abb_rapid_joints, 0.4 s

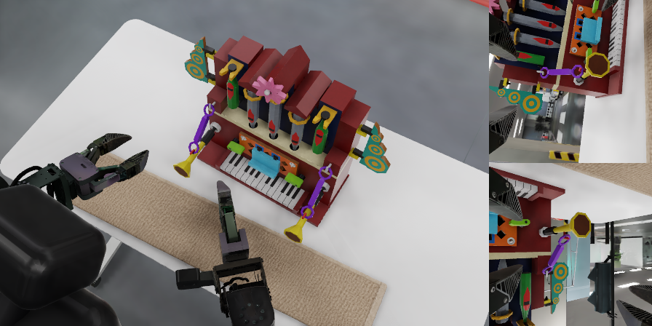R joints -19 -47 67 -108 51 16 -20, 442 -9 134, 74 68 -2, 2 0 100, 59. L joints -31 79 -85 -139 -126 25 -50, 405 168 225, 94 -26 -24, 21 96 -18, 59. Camera 5 -327 1204, 42 25 -87, 51 -86 0
T_ROB_R: MoveAbsJ [-18.7,-47.2,67.1,-108.0,51.4,16.4,-20.3], vmax, fine, tool0;
T_ROB_R: g_MoveTo 58.8;
T_ROB_L: MoveAbsJ [-31.5,79.3,-84.6,-139.4,-126.1,25.2,-50.3], vmax, fine, tool0;
T_ROB_L: g_MoveTo 58.6;

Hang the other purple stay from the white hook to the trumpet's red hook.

Stop;
